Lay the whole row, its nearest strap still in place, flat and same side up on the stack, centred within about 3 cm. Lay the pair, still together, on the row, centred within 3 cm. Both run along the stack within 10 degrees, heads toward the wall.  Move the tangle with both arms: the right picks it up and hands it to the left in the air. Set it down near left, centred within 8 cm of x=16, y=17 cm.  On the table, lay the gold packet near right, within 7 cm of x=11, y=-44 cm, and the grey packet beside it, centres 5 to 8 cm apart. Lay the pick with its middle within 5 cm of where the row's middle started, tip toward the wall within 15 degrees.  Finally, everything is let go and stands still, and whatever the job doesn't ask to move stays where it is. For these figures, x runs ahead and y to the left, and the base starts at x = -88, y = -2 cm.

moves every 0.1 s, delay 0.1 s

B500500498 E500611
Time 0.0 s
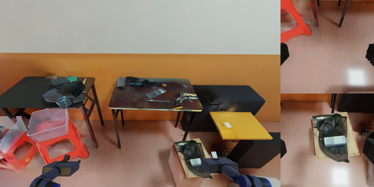C538 R606708349501572569600498500082e609654211 L395712348502574567600500498082e388653212 E500541

R499498501 E500611
R499497502 L500498500 E500564
R499498501 E500515
R499499501
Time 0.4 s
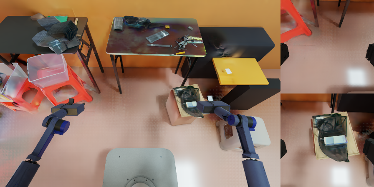C560 R606698353500572569600498502082e612644215 L396702348500574567600500500082e391643212 E500560

hold
R487484499495503503483 L515483495500504500500
R475469497491506507483 L530467491499508500500
R471463498491506508493 L534464489499508500500
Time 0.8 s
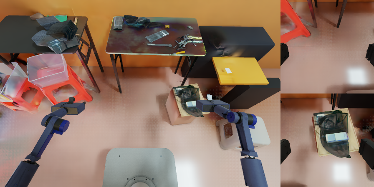C560 R603694352499576565600502499071e608644217 L401697347503574567600500496082e391643211 E500560

R472464497490506508500 L534464489499508501500
R472464497490507508500 L534463489499509501500
R472464497490507508500 L533463489499509500500
R472464497490506508500 L533463490499508500500
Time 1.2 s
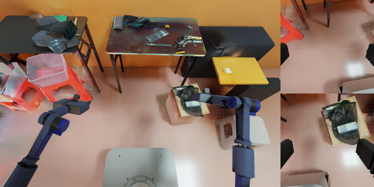C560 R590679350495585552598513487067e595644229 L416681342511576564598501483082e391643211 E500560

R472464497490506508500 L534463490499508500500
R472464498490506507500 L535463490499509500500
R471464497490506508500 L534462490499509500500
R471463497490506508500 L534462490499509500500
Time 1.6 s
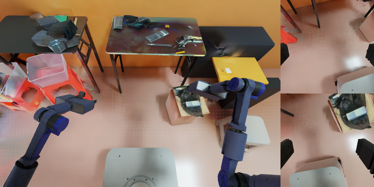C560 R577662347488592537594523473067e582639246 L432663337520577560595500468082e394643218 E500560

R471463498490506508500 L534462490499508501500
R471463498490507508500 L534462490499508501500
R472464497490507508500 L534462491500509500500
R472464497491506508500 L535461491500509500500
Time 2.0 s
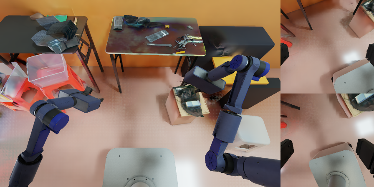C560 R564646346480595523587528459067e571631260 L447647332527578556590501456082e400643229 E500560

R471464497490506508500 L535462490499509500500
R483479499494503504500 L520478495500505500500
R496494501 L504494500
hold
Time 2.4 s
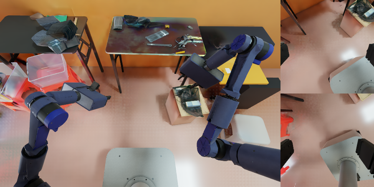C560 R557636345475595516583530452067e564624269 L457636330532578554586500449082e406642238 E500560

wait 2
B505501498
B509503496
B514504494
B517506493
B518506492
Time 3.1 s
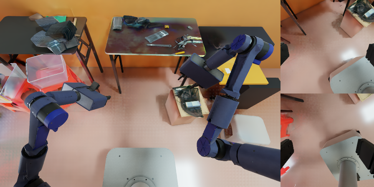C560 R557636346475595516583530452067e564624269 L457636331532578554586500449082e405642238 E500560

B518507492
B518507492
B518507493
B518507493
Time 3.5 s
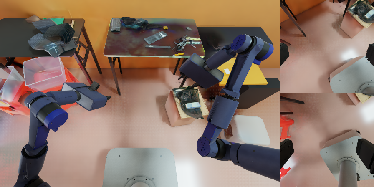C560 R555637344475595516582530452067e562624267 L455636330532578553585500448082e403642238 E500560

B518506493
B518506492
B518506492
B518507492
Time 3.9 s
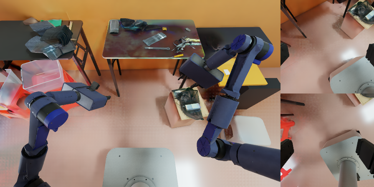C560 R556634345475595516582530451067e562621268 L455633331532578553585500448082e403639239 E500560

B518507493
B518507493
B518507493
B518507492
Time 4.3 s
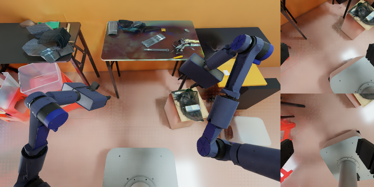C561 R557638341475595517582530451067e563625264 L456637328533578553585500447082e404643236 E500560

B518507492
B518506492
B518506492
B518506493
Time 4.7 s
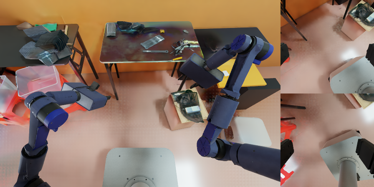C560 R555639347475595516582530452067e562626271 L455638333532578553586500448082e404644240 E500560

B518507493
B518507493
B518507492
B518507492
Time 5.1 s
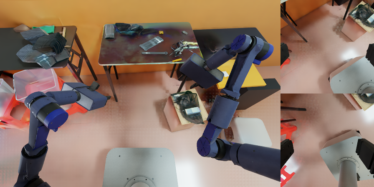C560 R556641344475595516582530451067e562628267 L455641330532578553585500448082e403646238 E500560

B518507492
B518507493
B518506493
B518506493
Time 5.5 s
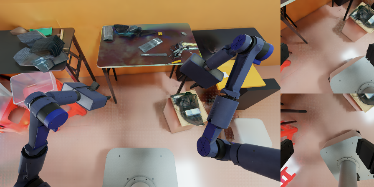C560 R553639344475595517581530450067e558626267 L452639331533578553584500446082e398644241 E500560

B518506492
B518507492
B518507492
B518507492
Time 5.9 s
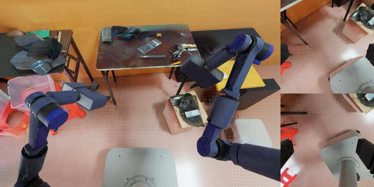C560 R554639344475595516582530452067e561626267 L454639329532578553585500448082e402645238 E500560

B518507493
B518507493
B518507493
B518507492
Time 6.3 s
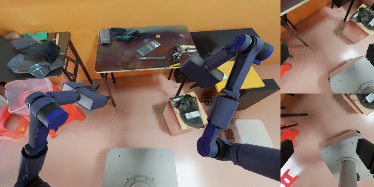C560 R555635340475595517582530451067e561623263 L454635326532578553585500447082e402641235 E500560

B518507492
B518506492
B518506493
B518506493
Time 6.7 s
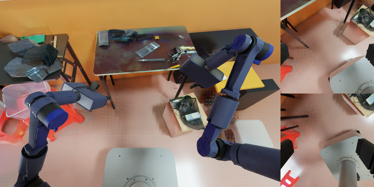C561 R555639343475595517582530451067e561626266 L455638329532578553585500447082e402644237 E500560

B518507493
B518507493
B518507492
B518507492
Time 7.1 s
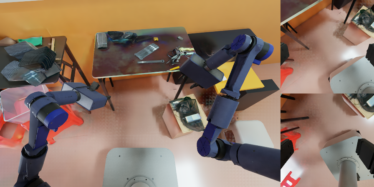C560 R554639344475595516582530452067e561626267 L454638330532578553585500448082e402644238 E500560

B518507492
B518507492
B518507493
B518507493
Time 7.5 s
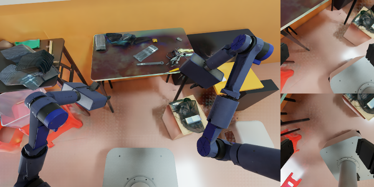C560 R554637340475595516582530451067e561624263 L454637325532578553585500448082e402643234 E500560

B518507493
B518506492
B518506492
B518506492
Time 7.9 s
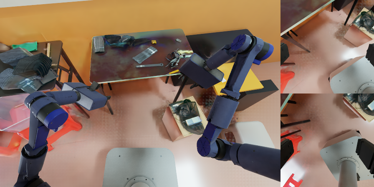C560 R560639344475595516583530452067e567626267 L459638328532578554586500449082e408644236 E500560

B517507493
B517507493
B517507493
B518507493
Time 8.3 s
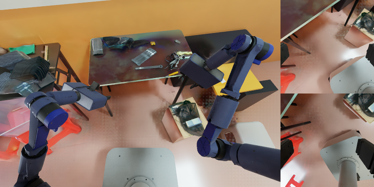C561 R555639345475595517582530451067e561626268 L454638331533578553585500447082e402644240 E500560

B518507492
B518507492
B518507492
B518507493
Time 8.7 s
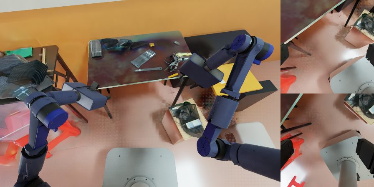C561 R559637341475595517582530451067e565624264 L459636327532578553585500448082e406642235 E500560

B518507493
B518507492
B518507493
B518506492
